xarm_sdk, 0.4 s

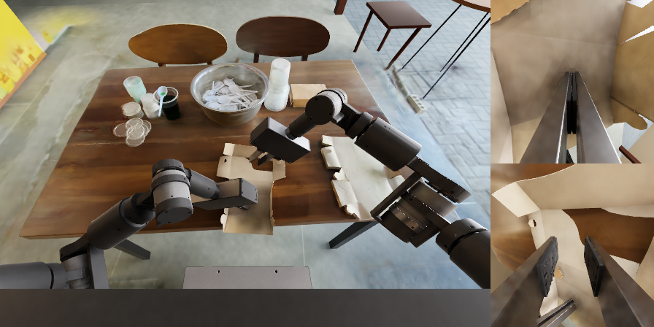R 546 -33 43, 4 55 -83, -8 -83 -55, 26. L 398 5 18, 14 -48 -87, -7 -88 47, 0. Base. Head 0 56. Camera 149 1 618, 55 1 -83, 0 -100 -1
right.set_servo_cartesian([546.4, -32.8, 42.6, -146.5, 0.8, -5.0])
right.set_gripper_position(257)
left.set_servo_cartesian([397.7, 5.3, 17.7, 151.4, -8.9, 0.1])
left.set_gripper_position(0)
base.move(0.0, 0.0, 0.0)
head.move(0.0, 56.0)

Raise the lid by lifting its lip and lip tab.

right.set_servo_cartesian([492.6, -7.6, 52.3, -149.5, 0.1, -4.5])
right.set_gripper_position(259)
left.set_servo_cartesian([397.1, 6.8, 16.5, 151.5, -8.9, -0.1])
base.move(-0.2, -0.1, 0.0)
